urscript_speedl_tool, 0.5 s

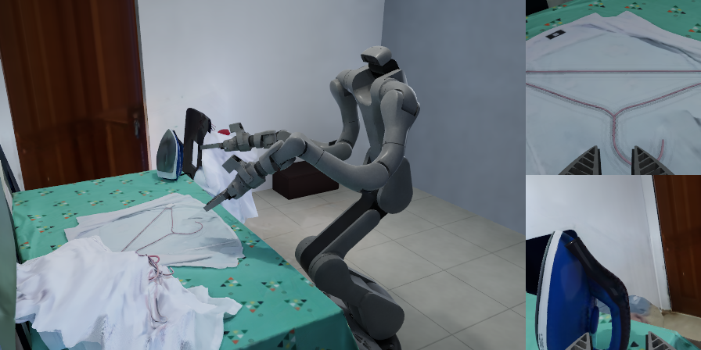R -279 664 2219, -93 21 31, 35 18 92, 43. L -193 690 1564, -75 64 18, 23 0 97, 25. Base. Camera 825, 0 34 94, 100 0 0

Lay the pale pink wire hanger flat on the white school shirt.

speedl(in_tool([0.000, 0.000, 0.000, 0.00, 0.00, 0.00]), a=5) # right
rq_move(160) # right
speedl(in_tool([-0.002, 0.001, -0.007, 0.00, -0.01, 0.00]), a=5) # left
rq_move(200) # left
set_base([0.000, 0.000, 0.000])
